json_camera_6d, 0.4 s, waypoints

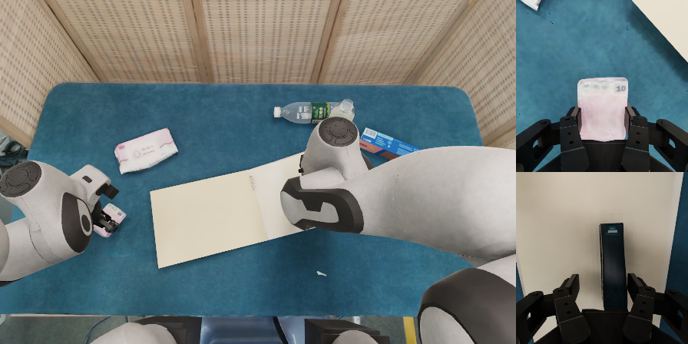R 142 44 869, 0 36 93, 29 89 -34, 56. L -399 126 828, -2 35 94, 83 53 -19, 45. Camera 883, 2 -36 -93
{"right": {"position": [0.142, 0.044, 0.869], "rotation": [0.956, -0.273, 0.108, 0.294, 0.892, -0.343], "gripper": 0.056}, "left": {"position": [-0.399, 0.126, 0.828], "rotation": [0.562, -0.771, 0.300, 0.827, 0.530, -0.186], "gripper": 0.045}}

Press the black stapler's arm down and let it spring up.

{"right": {"position": [0.118, 0.054, 0.827], "rotation": [0.953, -0.277, 0.120, 0.301, 0.893, -0.334], "gripper": 0.056}, "left": {"position": [-0.399, 0.126, 0.828], "rotation": [0.562, -0.770, 0.300, 0.827, 0.531, -0.186], "gripper": 0.005}}
